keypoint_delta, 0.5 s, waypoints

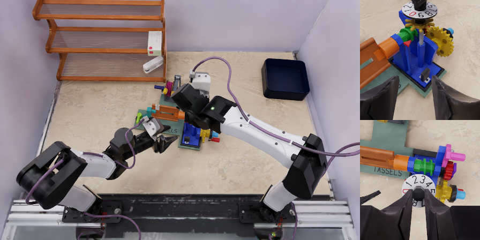R 57 770 452, -2 71 71, 100 3 0, 16. L -22 841 412, 84 9 53, 53 0 -85, 46. Camera 966, 1 88 48, 100 -1 0

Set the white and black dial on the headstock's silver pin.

R503501501526500502495498500 L501499501497499503502498496
